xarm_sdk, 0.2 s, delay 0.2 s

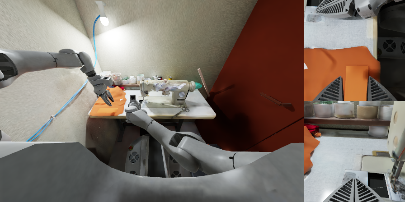R 403 177 15, 88 9 -46, 10 -99 0, 0. L 300 356 96, 1 -21 -98, -100 -3 0, 45. Base. Camera -232 24 544, 78 0 -63, 0 -100 0
right.set_servo_cartesian([402.9, 176.8, 15.5, -179.7, -62.3, 5.6])
right.set_gripper_position(0)
left.set_servo_cartesian([300.3, 356.4, 95.9, 180.0, -12.2, -88.4])
left.set_gripper_position(316)
base.move(0.0, 0.0, 0.0)

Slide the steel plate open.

right.set_servo_cartesian([402.9, 183.0, 14.7, -179.9, -62.3, 5.7])
left.set_servo_cartesian([300.3, 356.5, 95.8, 180.0, -12.2, -88.4])
left.set_gripper_position(310)
